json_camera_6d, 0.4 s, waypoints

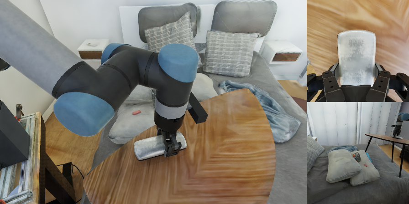R 32 126 517, -5 72 69, 30 67 -68, 59. Camera 455, 0 -75 -66
{"arm": {"position": [0.032, 0.126, 0.517], "rotation": [0.954, -0.167, 0.251, 0.296, 0.672, -0.679], "gripper": 0.059}}

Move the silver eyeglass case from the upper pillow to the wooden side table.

{"arm": {"position": [0.035, 0.139, 0.532], "rotation": [0.953, -0.161, 0.255, 0.295, 0.678, -0.673], "gripper": 0.019}}
